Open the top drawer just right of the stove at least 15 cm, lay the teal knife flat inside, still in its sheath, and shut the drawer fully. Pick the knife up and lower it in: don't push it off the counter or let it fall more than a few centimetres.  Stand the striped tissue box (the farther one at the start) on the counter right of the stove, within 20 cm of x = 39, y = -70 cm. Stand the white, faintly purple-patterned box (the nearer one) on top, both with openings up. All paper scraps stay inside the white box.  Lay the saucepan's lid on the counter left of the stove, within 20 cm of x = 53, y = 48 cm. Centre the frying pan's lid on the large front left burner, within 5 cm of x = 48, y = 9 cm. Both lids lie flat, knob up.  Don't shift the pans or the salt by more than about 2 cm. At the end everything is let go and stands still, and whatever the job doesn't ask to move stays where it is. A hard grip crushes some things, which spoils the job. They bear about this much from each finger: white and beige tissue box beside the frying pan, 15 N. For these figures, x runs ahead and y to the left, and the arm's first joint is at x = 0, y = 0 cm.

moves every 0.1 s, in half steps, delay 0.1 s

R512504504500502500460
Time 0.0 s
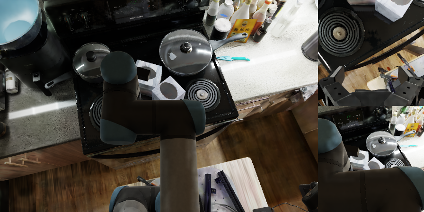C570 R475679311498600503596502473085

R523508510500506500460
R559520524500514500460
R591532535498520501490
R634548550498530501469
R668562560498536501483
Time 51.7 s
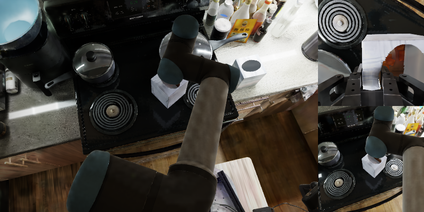C570 R516705357500600500426500433023

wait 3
R500504500
hold
hold
R500504500
R500504500
R499504498
hold
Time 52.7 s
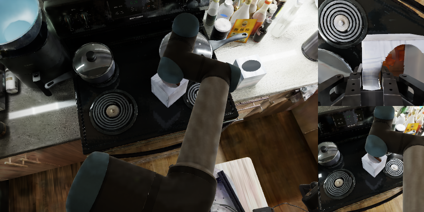C570 R516703357500600500426500433023

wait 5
R513500506500502500500
R527500509500504500500
R566500521500512500500
R601498531500518500500
R645496546502524499500
R678496554502530499500
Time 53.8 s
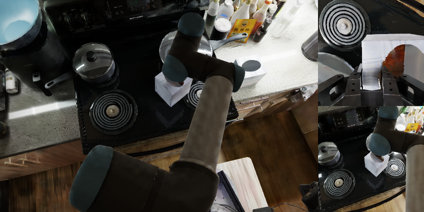C570 R522704359500600499423500436023

R703496562502534499500
R717496565502536499500
R724496566500538500500
R726496566500538500500
R728496565500538500500
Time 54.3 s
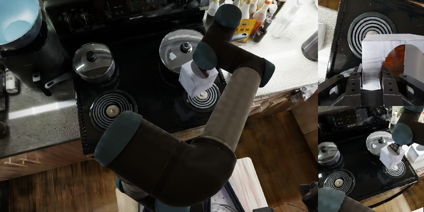C570 R551704368500600500414500450023

R728498565500538500500
R716498561500536500500
R701498556500534500500
R661498544500528500500
R625496534502522499500
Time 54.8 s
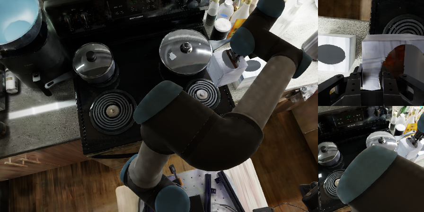C570 R583704378500600499406500467023

R583496521502514499500
R552496512502508499500
R530496505
R519496503
R512496502
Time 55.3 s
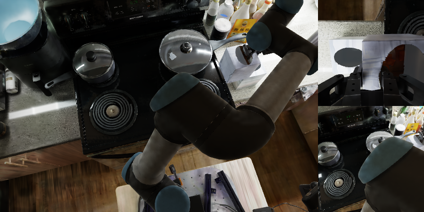C570 R595704381500600500404500473023

R509496501
R506496500
R504498500
hold
hold
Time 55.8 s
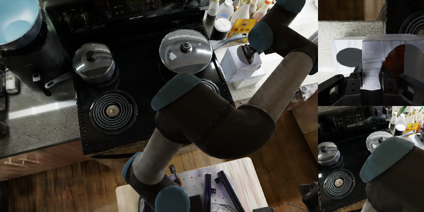C570 R596704381500600500403500474023

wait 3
R509502505
R519502510
R549502526
R577502538
R602502550
R617502557
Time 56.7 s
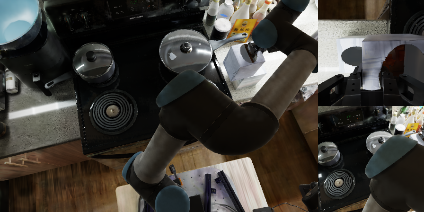C570 R601704384500600500403500474023

R609510552
R595520544
R568530531
R547540522
R529542512
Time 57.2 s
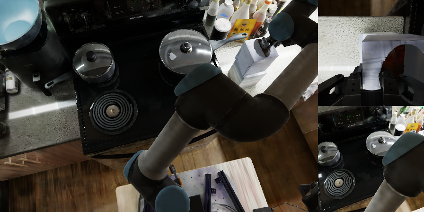C570 R616706391500600500403500474023

R516542507
R510532503
R505522502
R503514501
R500510500
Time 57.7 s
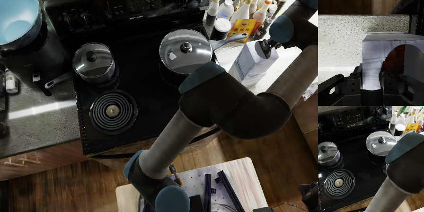C570 R619711392500600500403500474023

R500508500
R499506498
R499506498
hold
hold
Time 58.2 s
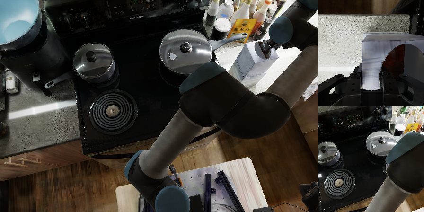C570 R619712392500600500403500474023

hold
hold
hold
hold
R500498500500500500517
R500496500500500500517
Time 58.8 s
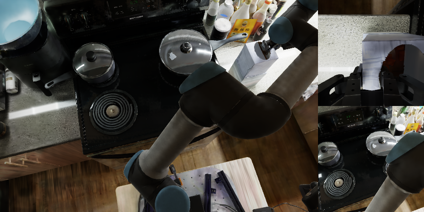C570 R619712392500600500403500474023

R500498500500500500517
R500498500500500500517
R500484500
R501472502
R501446502
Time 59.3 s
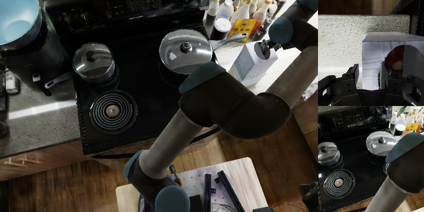C570 R618712392500600500403500474040

R501422502
R494402502
R488388503
R456402509501500497525
R426422514501498497525
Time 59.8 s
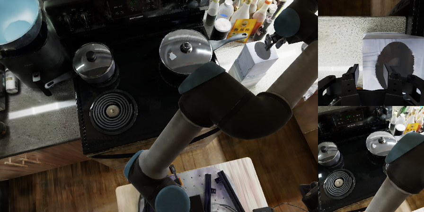C570 R618702392499600500403499474040

R377450525501498497525
R338474532501498497525
R306492536500500500512
R284504540
R274512542500498500500
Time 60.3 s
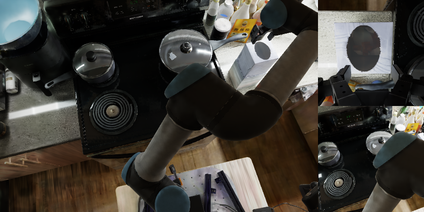C570 R600696396500600499404500474065

R268518544502496499500
R269526546502492499500
R274532548502488499500
R279540551502484499500
R283546554502482499500
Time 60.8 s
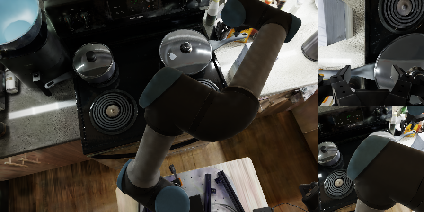C570 R567701403499600499404499471065

R301546551502480499500
R316546547502480499500
R354540538500484500500
R387534530500486500500
R424524519500492500500
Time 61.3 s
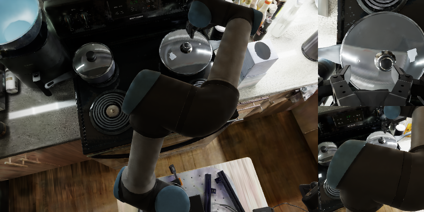C570 R539707410500600500407500462065

R453516512
R472510507
R484506502
R489506500
R492504501
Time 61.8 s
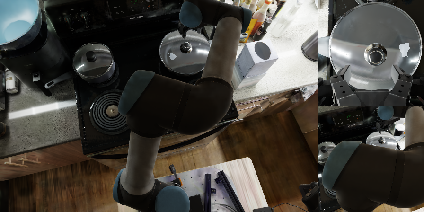C570 R533709412500600500408500460065

R494504500
R496502500
hold
hold
hold
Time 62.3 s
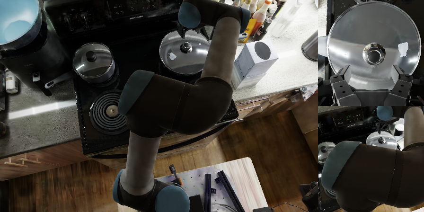C570 R531709412500600500408500460065

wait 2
R500508500
R497518499
R494544496
R491568493
R490580491
R491584493
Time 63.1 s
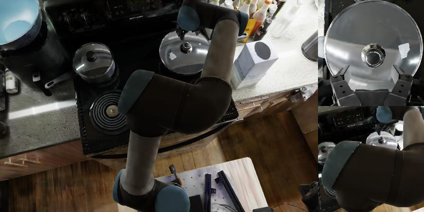C570 R531714411500600500408500460065

R493582494
R494578496
R497568497
R497558499
R498540501
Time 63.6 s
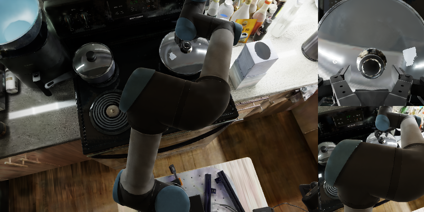C570 R530725411500600500408500460065

R498526501
R498514501500500500460
R500508500500500500460
R500504500500500500460
hold
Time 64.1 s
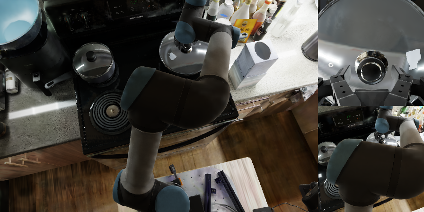C570 R530729411500600500408500460058

R500502500500500500460
R500500500500500500463
R500500500500500500463
R500500500500500500463
hold
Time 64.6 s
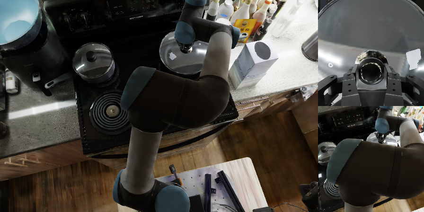C570 R530729411500600500408500460037

hold
hold
hold
R500502500
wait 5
R499488498
R499476498
R499450498
R499426496
R484418482
R472418466
R440436431
R415454398
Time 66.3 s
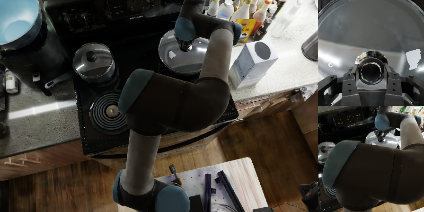C570 R528723408500600499408499460037

R386472364
R368482341
R354490327
R346494322
R338500323502498499490
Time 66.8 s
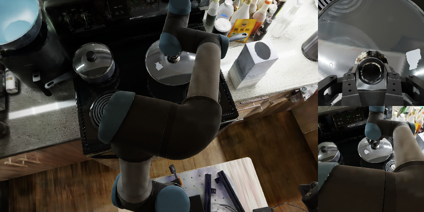C570 R511720388500600499408499460037

R332504325
R328508336502496499490
R326510343502494499490
R322512353504492499490
R320516360504492499490
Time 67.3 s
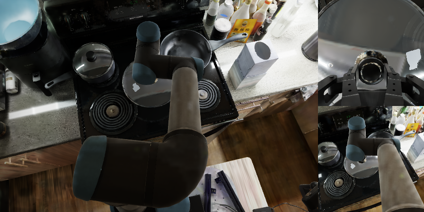C570 R485722363500600498409499458037

R316518371504492499490
R313522376502490499490
R320530388503490501490
R328536398503490501490
R366556422503492501490
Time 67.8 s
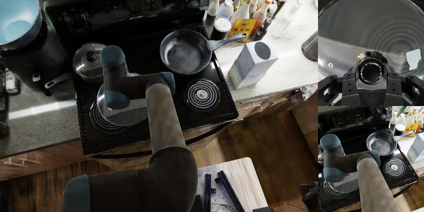C570 R458727343500600499411500454037

R399576441
R436578463
R464576480
R481564490
R490554497
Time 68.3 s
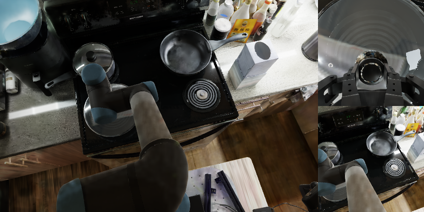C570 R443737334500600499413500452037

R496536500
R498522501
R499510503
R499504503
hold
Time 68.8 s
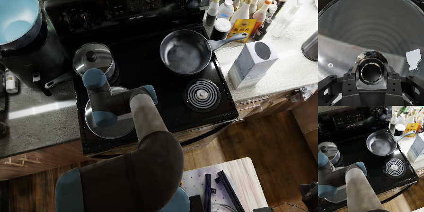C570 R443743334500600499413500451037

hold
hold
hold
hold
R500498500500500500528
R500496500500500500528
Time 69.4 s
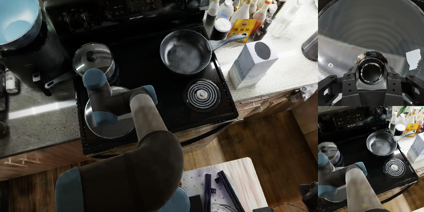C570 R442743334500600500413500451037

R500498500500500500528
R500498500500500500528
R500486500500500500523
R500472500500500500508
R499442503
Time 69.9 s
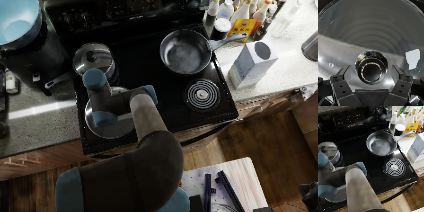C570 R443743334500600500413500451065

R498416505
R492378518
R488346529
R474330560
R465322585502498499500
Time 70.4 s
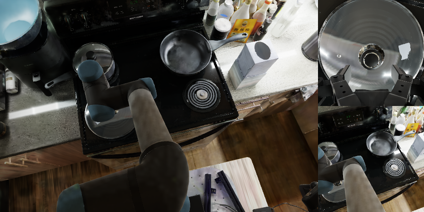C570 R442729336500600499413500451065

R450344623502496499500
R438370653502494499500
R429410679500492500500
R421444697500490500500
R417470705500490500500
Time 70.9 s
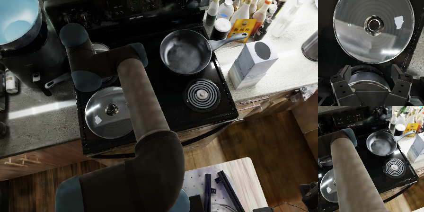C570 R434707355500600500414500450065

R415486710500490500500
R421496692497492499500
R430500676497492499500
R445504638497494499500
R458506605
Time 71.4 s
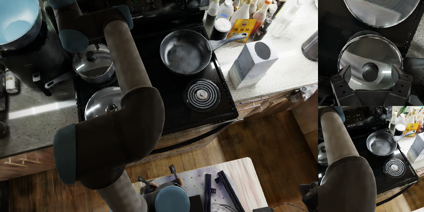C570 R422703384500600500416500446065

R473508567
R483508539
R491508521
R497508510
R500508504
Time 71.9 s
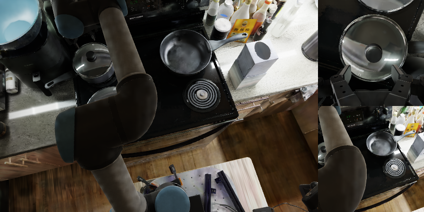C570 R418703395500600500417500445065

R501508502
R501506502
R500504500
hold
hold
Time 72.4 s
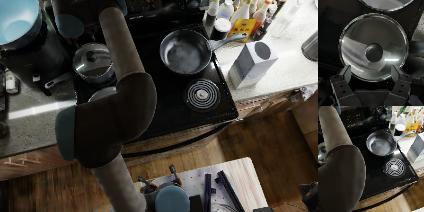C570 R417704395500600499417500444065

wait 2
R501508497
R500518496
R498544490
R496566484
R495578483
R495582483
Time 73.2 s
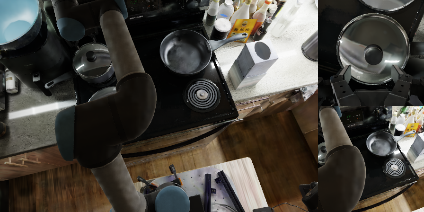C570 R417708394500600499417500444065

R497582486
R499578492
R500570494
R500562496
R499544498
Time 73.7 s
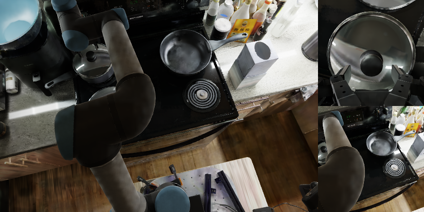C570 R417720393500600500417500444065

R499528498
R499518498500500500460
R499510498500500500460
R499508498500500500460
R499506498
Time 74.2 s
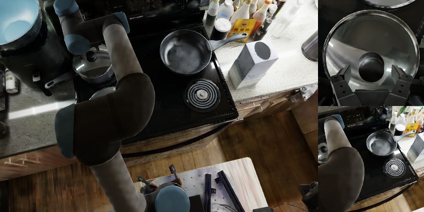C570 R417724393500600500417500444058

R499504498500500500460
R499504498500500500463
R501504497500500500463
R501504497500500500463
R501504497
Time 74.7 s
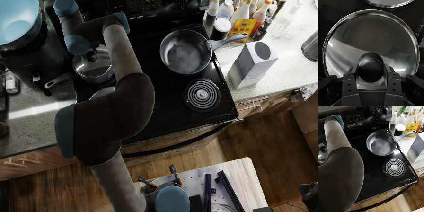C570 R417724393500600500417500444037

R501504497
R501504497
R501504497
R501504497
R501504497
R501504497
R501504497
R501504497
R501504497
R501504497
R501504497
R501504497
R501504497
R501492497
R501480497
R501460497
R501442497
R496420491
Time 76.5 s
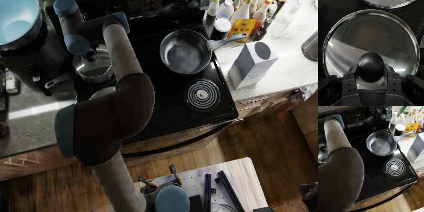C570 R417723392500600500417500444037

R489404483500498500490
R473414453503496501490
R455428425503494501490
R434448388503490501490
R418464358503488501490
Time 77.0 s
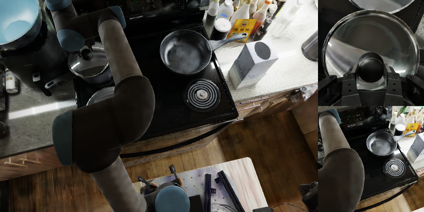C570 R414714388500600499418500443037

R405476335503486501490
R398482323503486501490
R389486322503486501490
R381490323503486501490
R371492332503486501490
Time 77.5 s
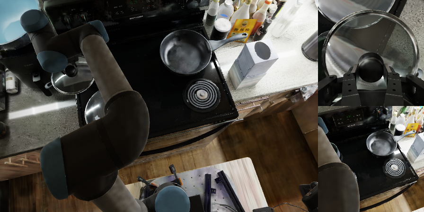C570 R400712364501600499422500438037

R361496338503486501490
R348500349501488502490
R339502359501488502490
R329508372501488502490
R322512381501490502490
